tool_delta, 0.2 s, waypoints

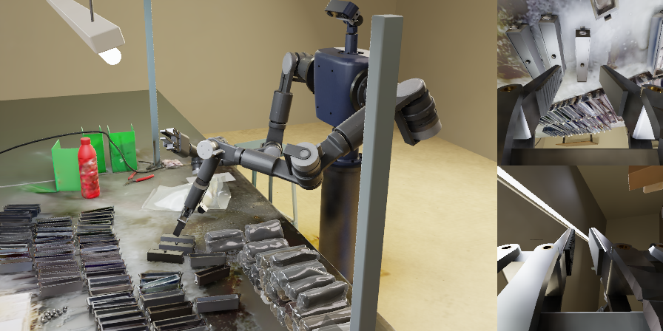R -313 596 1956, -28 -50 -82, 4 85 -53, 18. L -232 832 1658, -42 90 7, -17 0 -98, 47. Camera 956, 0 34 94, 100 0 0

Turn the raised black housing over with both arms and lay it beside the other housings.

done
